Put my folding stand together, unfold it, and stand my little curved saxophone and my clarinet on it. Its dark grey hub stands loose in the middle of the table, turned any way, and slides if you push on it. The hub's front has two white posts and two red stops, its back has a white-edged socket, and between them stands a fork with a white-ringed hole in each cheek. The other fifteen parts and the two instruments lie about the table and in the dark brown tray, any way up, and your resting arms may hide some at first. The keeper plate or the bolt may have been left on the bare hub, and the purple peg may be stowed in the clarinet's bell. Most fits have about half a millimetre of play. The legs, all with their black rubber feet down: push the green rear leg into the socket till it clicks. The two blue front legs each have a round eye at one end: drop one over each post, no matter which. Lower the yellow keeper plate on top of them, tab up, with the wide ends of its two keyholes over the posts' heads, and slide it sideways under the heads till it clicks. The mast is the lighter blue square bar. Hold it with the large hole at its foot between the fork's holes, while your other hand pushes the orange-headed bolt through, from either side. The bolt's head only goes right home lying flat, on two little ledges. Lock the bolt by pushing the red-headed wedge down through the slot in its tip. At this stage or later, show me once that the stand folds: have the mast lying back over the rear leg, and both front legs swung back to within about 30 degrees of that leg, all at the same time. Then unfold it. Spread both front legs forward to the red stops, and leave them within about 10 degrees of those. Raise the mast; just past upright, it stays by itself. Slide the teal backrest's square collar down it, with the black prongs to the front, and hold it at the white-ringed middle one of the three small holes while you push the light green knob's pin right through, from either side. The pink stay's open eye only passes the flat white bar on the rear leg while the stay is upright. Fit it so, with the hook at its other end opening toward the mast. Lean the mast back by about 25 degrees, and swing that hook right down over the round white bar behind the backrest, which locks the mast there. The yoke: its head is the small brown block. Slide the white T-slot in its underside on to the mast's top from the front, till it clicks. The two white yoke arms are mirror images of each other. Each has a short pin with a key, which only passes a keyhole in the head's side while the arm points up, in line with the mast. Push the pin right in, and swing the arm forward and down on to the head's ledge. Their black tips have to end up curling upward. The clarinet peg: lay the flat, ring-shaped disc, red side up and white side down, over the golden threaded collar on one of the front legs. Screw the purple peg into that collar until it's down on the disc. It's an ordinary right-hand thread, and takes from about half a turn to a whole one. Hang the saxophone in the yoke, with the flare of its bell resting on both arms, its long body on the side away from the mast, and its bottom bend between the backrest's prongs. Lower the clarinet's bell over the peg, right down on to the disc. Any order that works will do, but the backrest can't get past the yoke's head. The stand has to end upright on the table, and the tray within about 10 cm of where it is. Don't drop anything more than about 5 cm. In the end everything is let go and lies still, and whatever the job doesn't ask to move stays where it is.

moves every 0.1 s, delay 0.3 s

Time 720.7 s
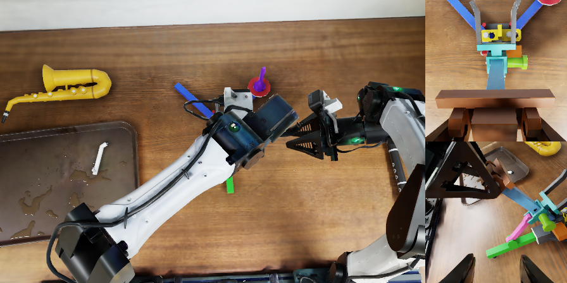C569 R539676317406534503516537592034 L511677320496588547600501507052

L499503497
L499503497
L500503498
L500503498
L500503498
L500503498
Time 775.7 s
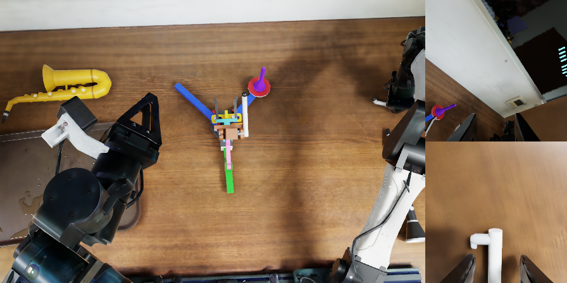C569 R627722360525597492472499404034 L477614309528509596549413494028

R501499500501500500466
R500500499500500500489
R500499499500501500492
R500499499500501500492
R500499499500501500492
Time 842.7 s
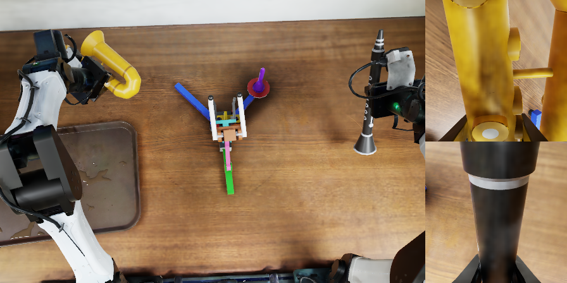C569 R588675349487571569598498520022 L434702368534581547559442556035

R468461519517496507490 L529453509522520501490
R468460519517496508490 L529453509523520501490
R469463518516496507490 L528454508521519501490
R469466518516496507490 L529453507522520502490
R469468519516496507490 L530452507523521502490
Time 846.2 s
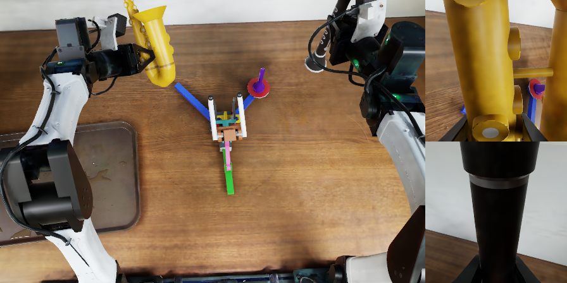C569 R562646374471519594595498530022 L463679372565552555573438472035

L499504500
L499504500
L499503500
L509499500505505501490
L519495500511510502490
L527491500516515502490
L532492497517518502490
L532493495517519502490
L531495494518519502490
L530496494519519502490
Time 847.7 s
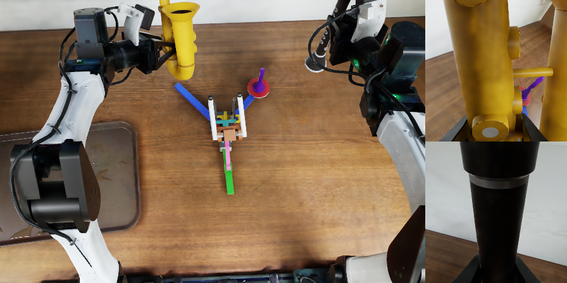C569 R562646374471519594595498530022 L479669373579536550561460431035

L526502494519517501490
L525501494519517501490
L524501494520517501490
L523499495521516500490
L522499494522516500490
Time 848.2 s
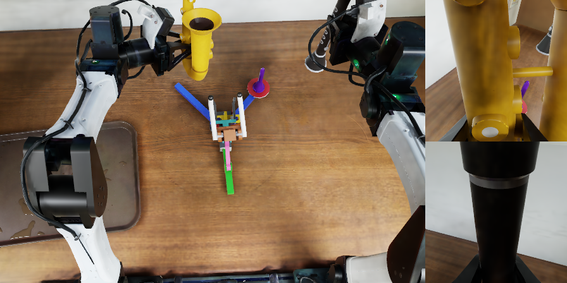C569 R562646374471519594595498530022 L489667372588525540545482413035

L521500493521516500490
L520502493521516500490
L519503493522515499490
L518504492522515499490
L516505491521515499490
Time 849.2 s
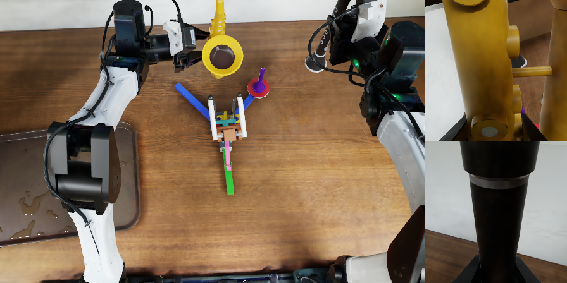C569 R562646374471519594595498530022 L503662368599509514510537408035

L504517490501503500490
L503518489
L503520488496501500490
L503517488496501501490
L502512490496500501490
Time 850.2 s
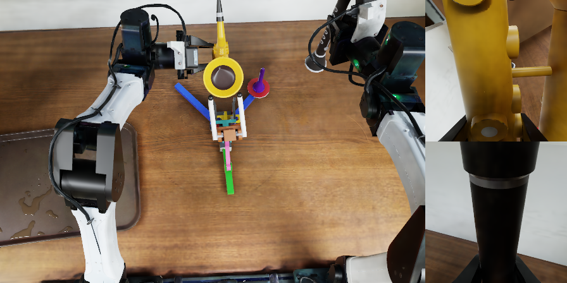C569 R562646374471519594595498530022 L506666363600506506503552414035

L501501495497500500490
L501497497
L500496498
L500498499
hold
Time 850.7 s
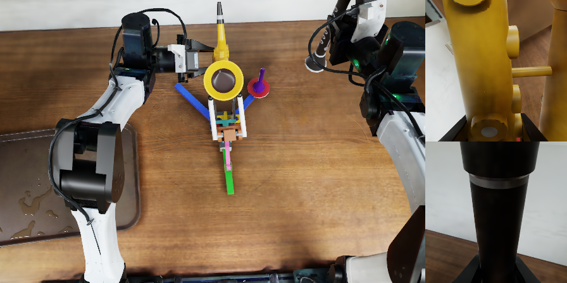C569 R562646374471519594595498530022 L506667362600506506502549413035

L500502501
L500502501
L500502501
L500502501
L500502501
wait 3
L501504493
L502507485500499501490
L502509480
L502503481501498502490
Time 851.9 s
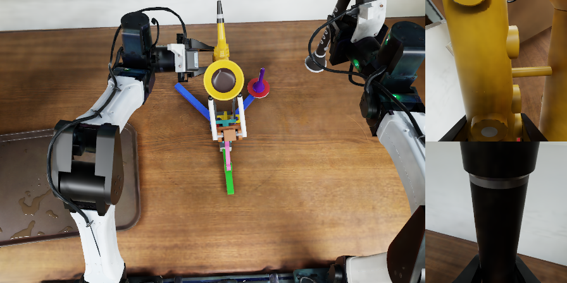C569 R562646374471519594595498530022 L506666361600506506503549413035

L501501483502498501490
L501502486503498501490
L501503491
L501504493
L500503494
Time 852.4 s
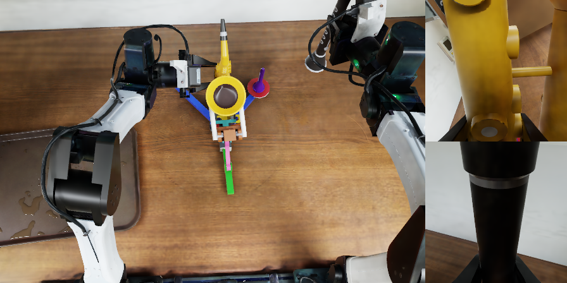C569 R562646374471519594595498530022 L507671353600507506502547412035

L500503493
L500501496
L501501496
L501501496
L501503495
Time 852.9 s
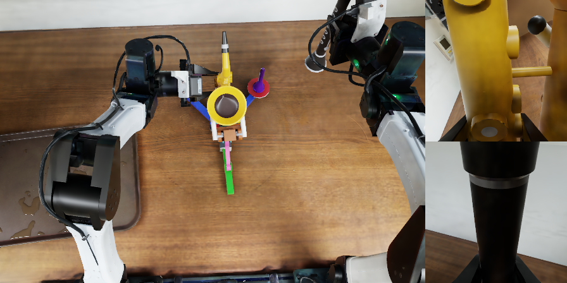C569 R562646374471519594595498530022 L508674350599507507503546411035

L500502496
hold
L500497500
L500496501
L500496501
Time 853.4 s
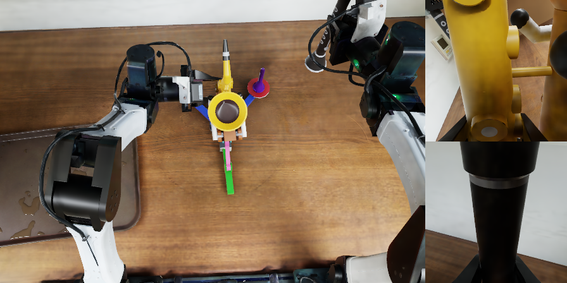C569 R562646374471519594595498530022 L508676348599507507503547412035

L500497500
hold
hold
hold
hold
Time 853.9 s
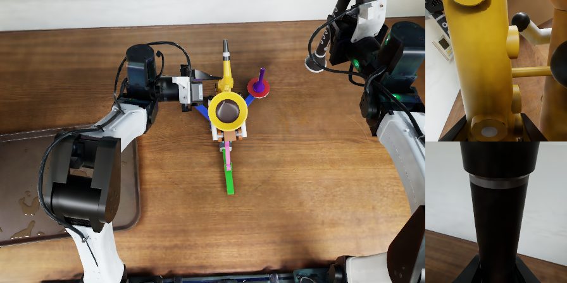C569 R562646374471519594595498530022 L508675348599507508503548412035

L499504502499500500490
L499507503
L498510505497499500490
L498513506496499500490
L498514506495499500490
L498517506494499500490
L498520507493499500490
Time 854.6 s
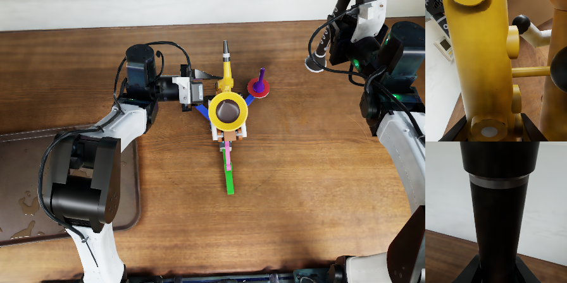C569 R562646374471519594595498530022 L508674348599507508503549413035

L498523507493499500490
L498524507492499501490
L498524507492500501490
L498523507492500501490
L499520507494500500490
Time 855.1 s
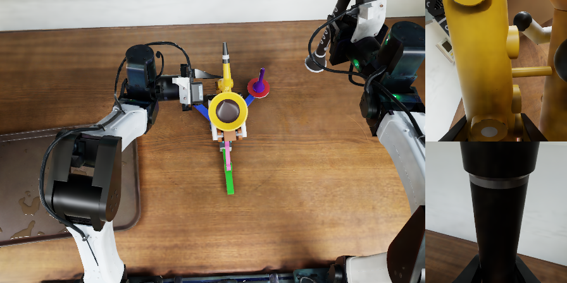C569 R562646374471519594595498530022 L508675349599506508504551414035

L499515507495500500490
L499513506496500500490
L499513506495500500490
L498512506495500500490
L498512506495500500490
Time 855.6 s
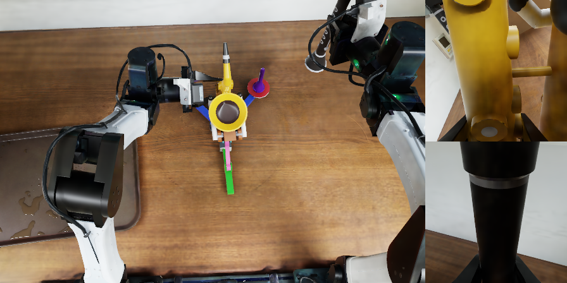C569 R562646374471519594595498530022 L508678349599507508504548413035

L499509505496500500490
L499502504
L499499503
L499500502
hold
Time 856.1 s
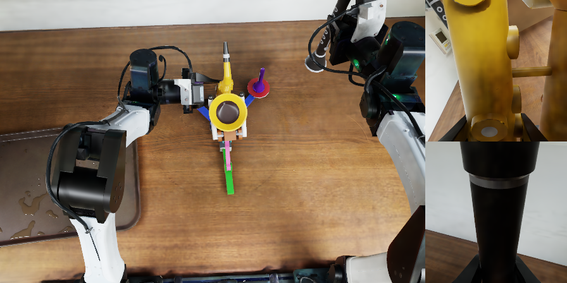C569 R562646374471519594595498530022 L508681350599508508504545411035

hold
hold
hold
L499500500500500500514
L499500500500500500509
L499500500500500500505
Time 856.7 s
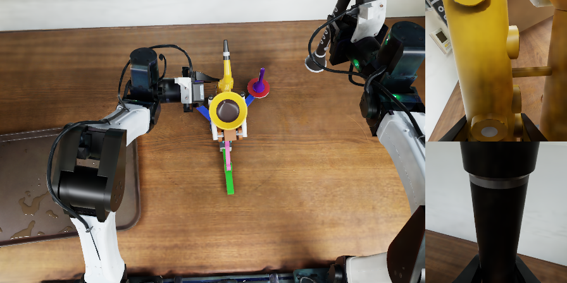C569 R562646374471519594595498530022 L508681350599507508504544410035

L499502500
L499502500
L499502500
L499502500
L499502500
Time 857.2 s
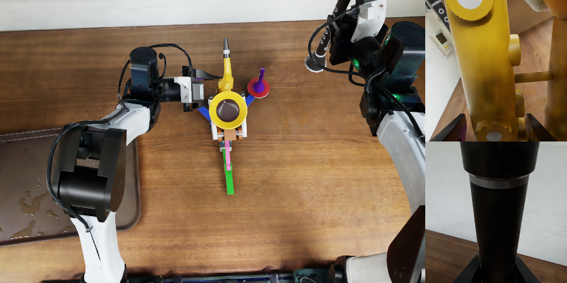C569 R562646374471519594595498530022 L508680350599507507503545411043

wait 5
L497501499
L493500498
L488500497
L485498495502501500500
L481496494503502500500
L478492493505502500500
L476486493509503499500
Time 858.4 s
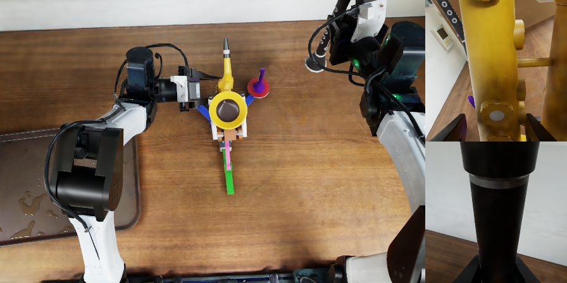C569 R562646374471519594595498530022 L505682351599508509504541409043

L476480495512503498500
L478476496514503498500
L479474498515503498500
L481475507517500499500
L482476518519497499500
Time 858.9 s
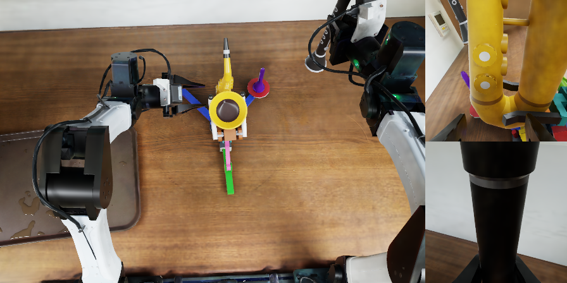C569 R562646374471519594595498530022 L495686349599510509505532405043

L483481523514494499500
L485487522505493499500
L487495517496493499500
L491502512493494499500
L493505512494494499500
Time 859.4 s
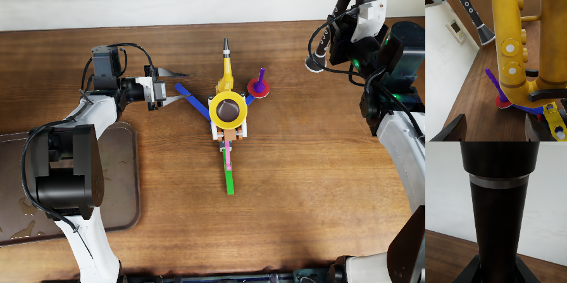C569 R562646374471519594595498530022 L486681355599508515509549413043

L493507511494494499500
L493509510493495499500
L493510508493495499500
L494509508494495500500
L495507508495495500500
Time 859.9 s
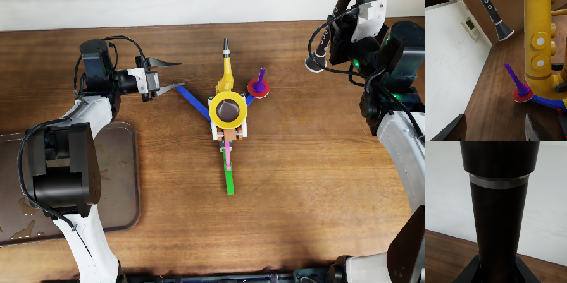C569 R562646374471519594595498530022 L483679360597507522516550415043

L495506509496496500500
L496506508497496500500
L497504507498497500500
L498502505
L499501504
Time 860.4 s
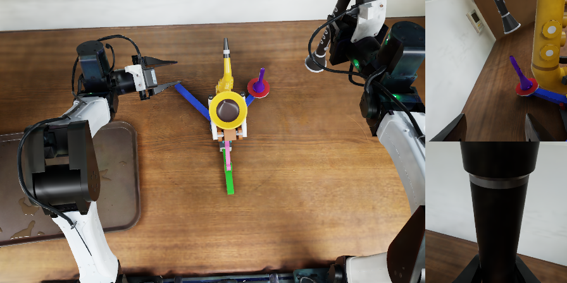C569 R562646374471519594595498530022 L480681362596507525520546413043

L499502504
L499502504
L499502503
L500500503
L500499502
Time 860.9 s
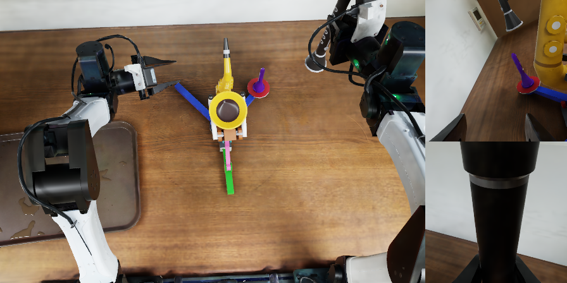C569 R562646374471519594595498530022 L480681363596507527521545413043

L500499501
hold
hold
hold
hold
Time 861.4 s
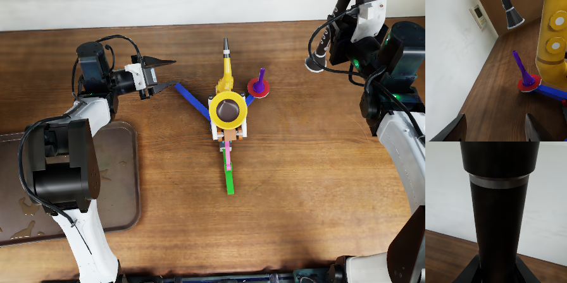C569 R562646374471519594595498530022 L480682363596508528522544413043

R487501501
R474502502
R465502503499500500490
R465503504
R469503506498503501490
R470505508497504501490
R471508509496504501490
R474514510495505501490
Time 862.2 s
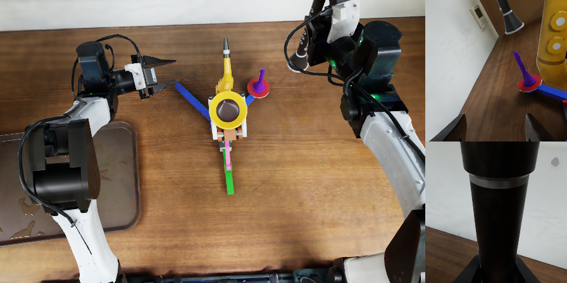C569 R549646373467519593594496534022 L480682363596508528522544413043

R481518511494505501490
R486518510494505501490
R489516510495504501490
R490514509495503501490
R491515508495503501490
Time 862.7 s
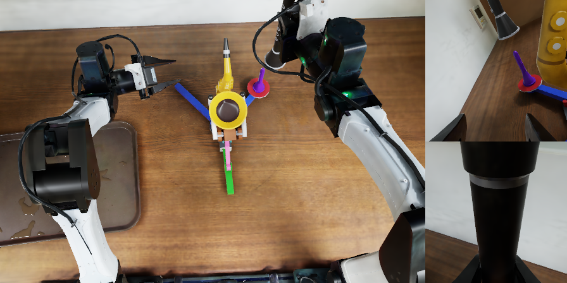C569 R535644374468518593594496534022 L480682363596508528522544413043

R492515508496503501490
R493515508496503501490
R495518508496502501490
R497519508496502501490
R498520507496502501490
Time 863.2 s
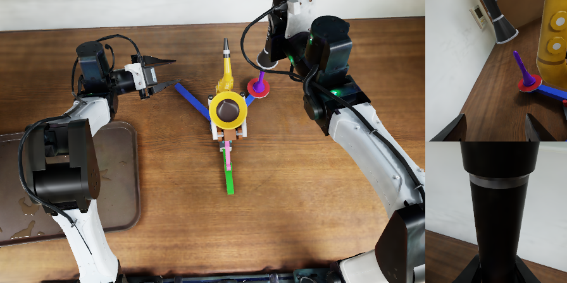C569 R531644374469519593595496532022 L480682363596508528522544413043

R498519507497502501490
R499518506497502501490
R499520506496502501490
R500522506495501501490
R499522506495501501490
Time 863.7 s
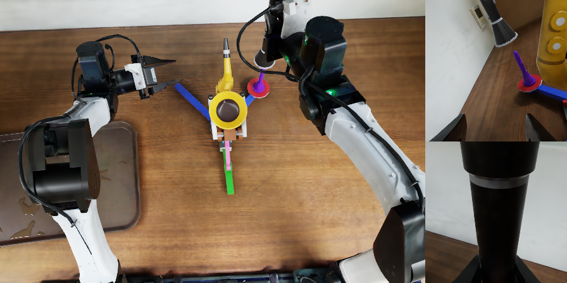C569 R530644375470519593595496532022 L480682363596508528522544413043

R499522505495501501490
R500519504495501500490
R500512502497501500490
R501507500
R501505500
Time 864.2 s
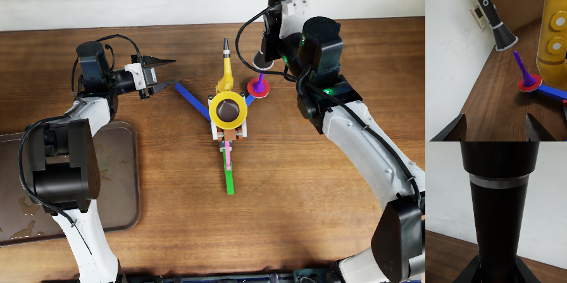C569 R529647376470520593595497531022 L480682363596508528522544413043

R500505499
R500505499
R500505499
R500503500
hold
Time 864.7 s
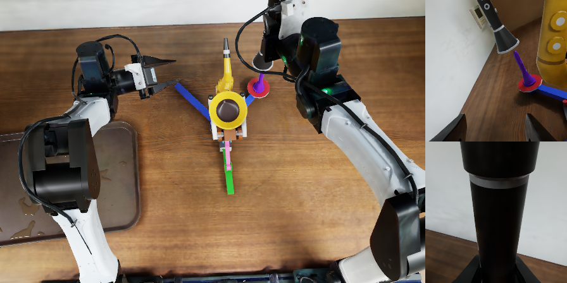C569 R530649376471521593595498530022 L480682363596508528522544413043

hold
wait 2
R501502496502500501490
R502504493503500501490
R503507490504500501490
R503502489505500502490
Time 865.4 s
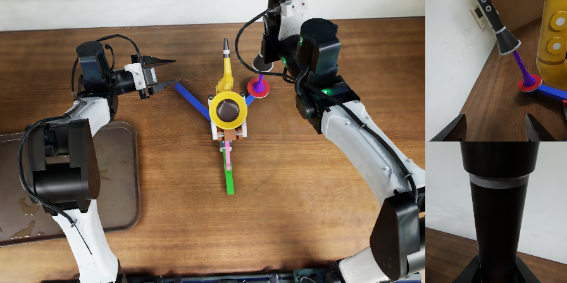C569 R530650376471522593595498530022 L480682363596508528522544413043

R503499490505500502490
R502496492505500502490
R502493494505500502490
R501493496504500502490
R501494497503500501490
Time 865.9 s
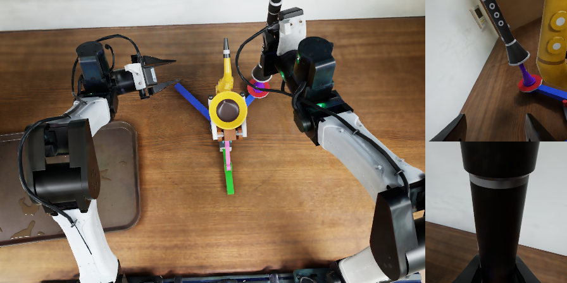C569 R530658374471521593595498530022 L480682363596508528522544413043

R501495498503500501490
R501497498503500501490
R501500499
R501500499
hold
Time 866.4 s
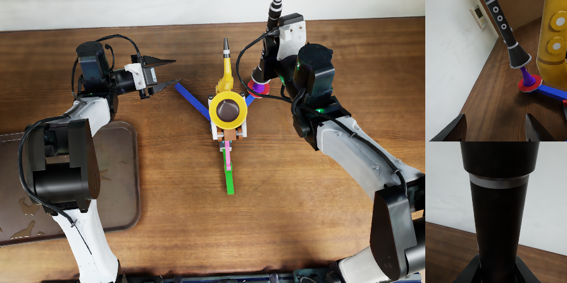C569 R530660373471519594595498530022 L480682363596508528522544413043

hold
R500498500
R500498500
R500499500
hold
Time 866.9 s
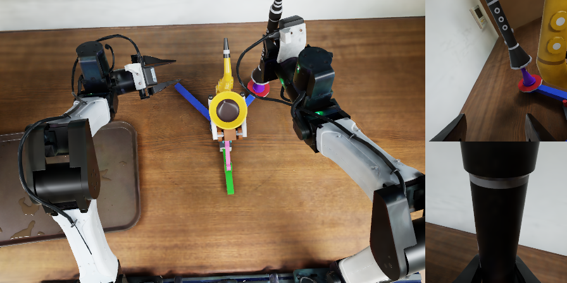C569 R531660373471517594595498530022 L480682363596508528522544413043

hold
R500503500
R499506500
R499510501
R499512501499501500490
R499511501
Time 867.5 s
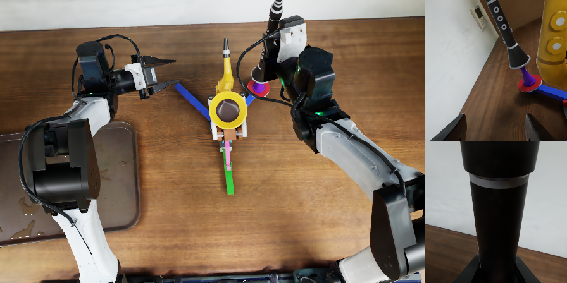C569 R531660373471516594595498530022 L480682363596508528522544413043

R499510500
R500506500
R500507500
R499508500
R499508500
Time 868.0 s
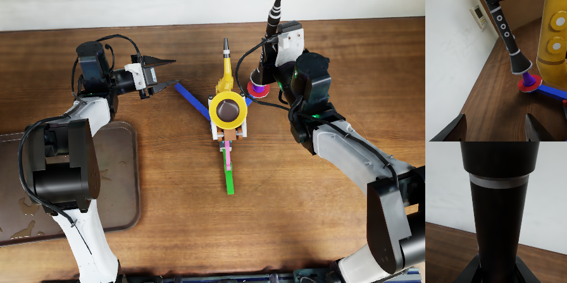C569 R531664373471516594596498529022 L480682363596508528522544413043

R499509500
R499508500
R499507500
R499505500
R499502500
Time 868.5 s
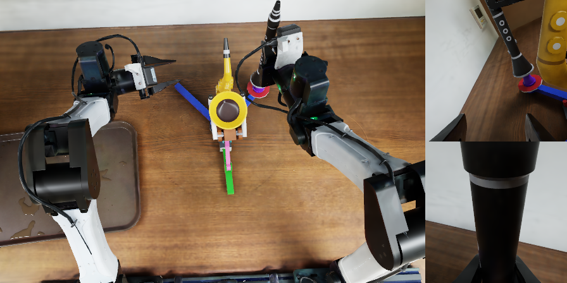C569 R531667373472516595596498529022 L480682363596508528522544413043

hold
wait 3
R499504500500500500509
R498508500
R498511500
R499512500
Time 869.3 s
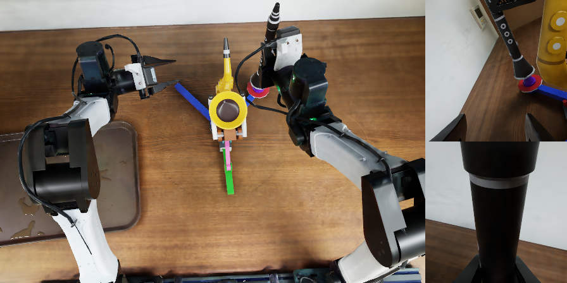C569 R531668373472516595596498529023 L480682363596508528522544413043

R499512499
R499512499
R499511499
R499513500
R499515500497500499500
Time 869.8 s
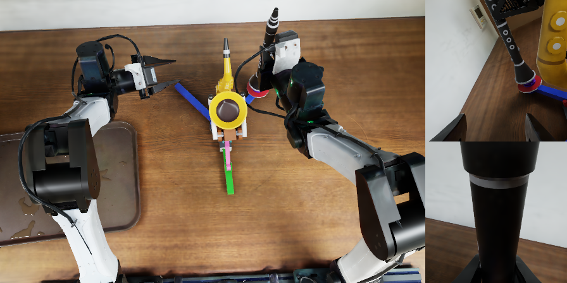C569 R530671373472515595596498529023 L480682363596508528522544413043

R499516499497499499500
R499511499
R499510499
R499509499
R500509499
